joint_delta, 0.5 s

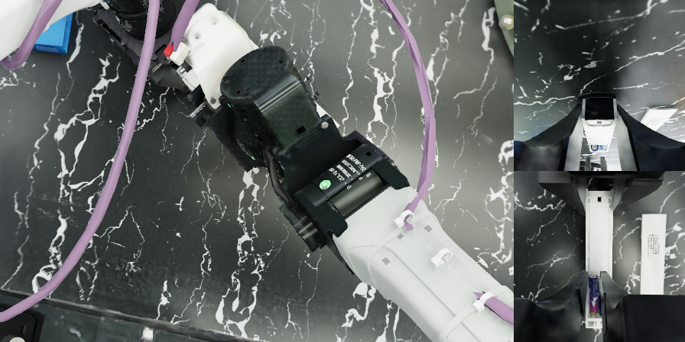R joints 49 105 63 -4 -5 -5, 291 51 58, 39 59 -71, 84 -55 1, 14. L joints -21 123 89 -59 7 -77, 338 115 15, -7 -11 -99, 84 -55 0, 28. Camera 143 -9 767, 13 3 -99, 22 -98 0

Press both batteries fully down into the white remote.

R500501498510499501499 L506520481515457499490
